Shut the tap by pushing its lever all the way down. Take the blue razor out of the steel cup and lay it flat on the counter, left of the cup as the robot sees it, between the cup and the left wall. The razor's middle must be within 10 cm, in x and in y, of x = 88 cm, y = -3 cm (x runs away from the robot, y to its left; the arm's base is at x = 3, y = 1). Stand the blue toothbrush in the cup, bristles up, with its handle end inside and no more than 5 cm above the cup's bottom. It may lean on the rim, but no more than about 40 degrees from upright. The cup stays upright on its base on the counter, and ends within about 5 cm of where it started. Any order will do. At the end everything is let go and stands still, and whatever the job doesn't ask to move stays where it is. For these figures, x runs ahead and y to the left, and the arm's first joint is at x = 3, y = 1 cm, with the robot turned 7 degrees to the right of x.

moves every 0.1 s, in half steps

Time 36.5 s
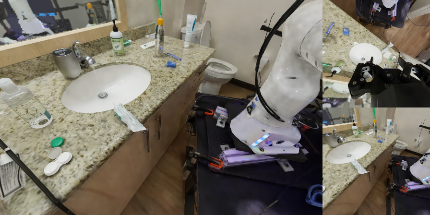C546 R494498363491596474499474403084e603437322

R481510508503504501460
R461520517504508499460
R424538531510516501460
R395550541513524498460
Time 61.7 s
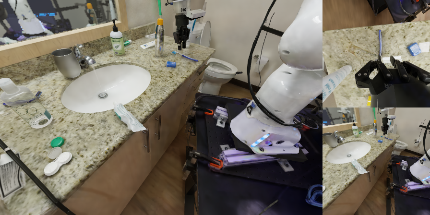C546 R535577449515597482434497425036e565453364

R512536526466496470500
R507540517473496477500
R504542509479498483500
R501530504486498490500
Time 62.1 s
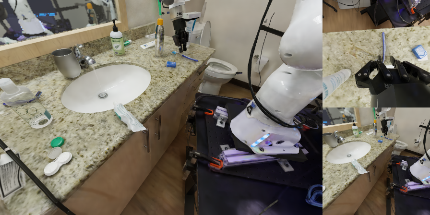C546 R537581451526592472434495425036e561462372

R498522501491498494500
R498518497495498496500
R497516492
R498518489
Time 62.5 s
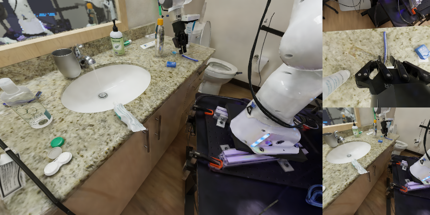C546 R538584451528591470434496425036e559465374

R499522488
R499522488
R499518491
R497514492
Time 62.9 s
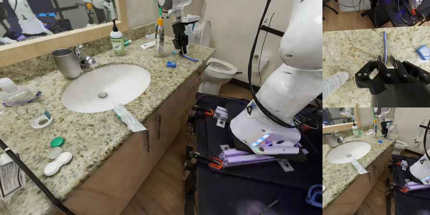C546 R538585451529591469434495425036e559466375

R496512493
R496510493
R496510493
R496510493
R497508495
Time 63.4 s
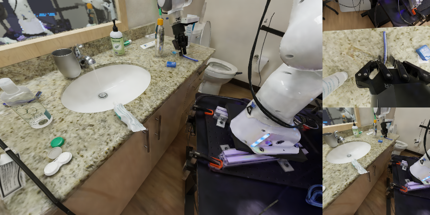C546 R538586450529590469435495425036e559466375

R498504497
hold
hold
hold
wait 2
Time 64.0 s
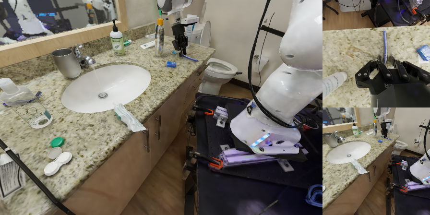C546 R538587450530590469435496425036e558466375

R498498497499502503464
R498498497498500501464
R499498498498500501467
R501498497498500501477
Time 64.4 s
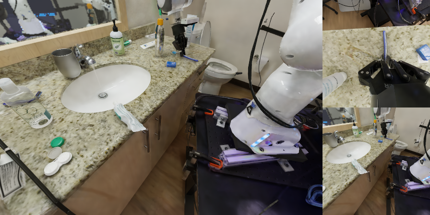C546 R538587450529591469434495425011e558466375

R501498497498500501487
R501498497498500501492
R502498499498500501493
R502498499498500501493
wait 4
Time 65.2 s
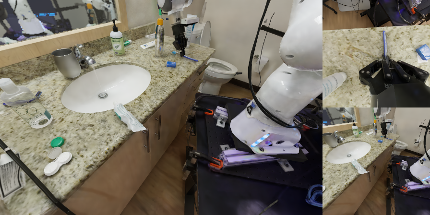C546 R538587450528591468434494425008e558466375

hold
hold
hold
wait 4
R496474501
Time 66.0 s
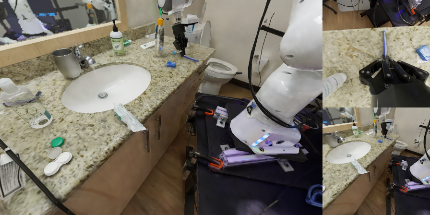C546 R538587450528590468434494425008e559466375

R494450499
R488406496
R482370495503498501493
R467344490508498504493
